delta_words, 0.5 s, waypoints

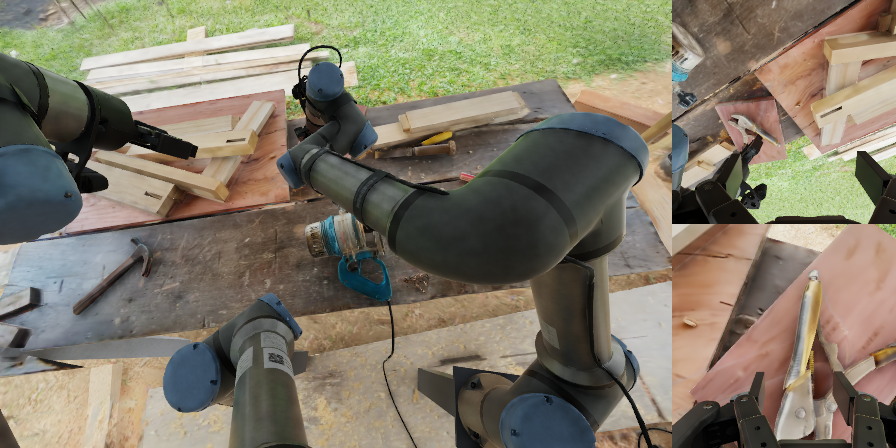R -121 666 606, -21 91 37, 90 4 43, 56. L -324 364 337, 10 88 46, -91 -11 40, 87. Camera 784, -8 91 41, 100 9 0

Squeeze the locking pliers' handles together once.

R left 6 up 76 near 24 tipnear 7 tipright 4 open 31 L right 0 tipaway 0 close 1
